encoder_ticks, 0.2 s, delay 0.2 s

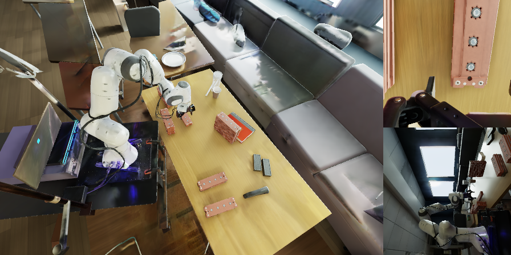R joints 57 32 -17 -131 24 161 86, 419 308 88, 2 1 -100, 92 38 2, 89. Camera 379 -481 1173, 6 53 -84, 100 -10 1
2700,2411,1850,554,2316,3880,3030,89

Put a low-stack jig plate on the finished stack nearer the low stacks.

2732,2449,1853,609,2324,3845,3091,89
